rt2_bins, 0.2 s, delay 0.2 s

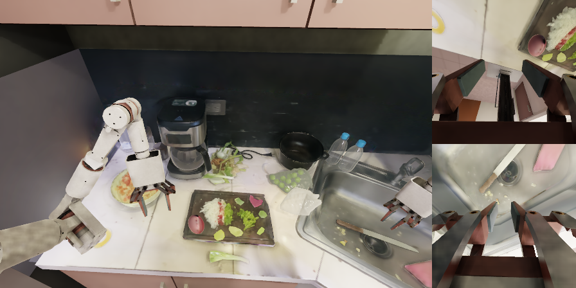R 441 -602 229, 1 0 -100, -91 -41 -1, 24. L 421 181 326, -25 -8 -97, 28 -96 0, 63. Base. Camera 112 1 843, 77 0 -64, 1 -100 0

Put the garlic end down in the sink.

1 128 128 128 128 128 128 177 128 128 128 128 128 128 48 128 128 128
